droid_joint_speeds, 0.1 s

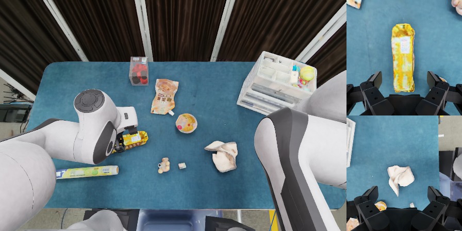R joints -14 -41 11 -154 8 112 37, 325 -253 305, -3 1 -100, -100 1 3, 85. L joints 6 -14 -11 -167 -2 153 21, 340 233 116, 0 2 -100, -93 -37 -1, 78. Camera 162 7 861, 36 4 -93, 12 -99 0

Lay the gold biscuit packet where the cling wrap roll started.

[0.00, 0.00, 0.00, 0.00, 0.00, 0.00, 0.00, 0.00, 0.03, 0.02, -0.02, 0.04, -0.04, -0.05, 0.01, 0.08]
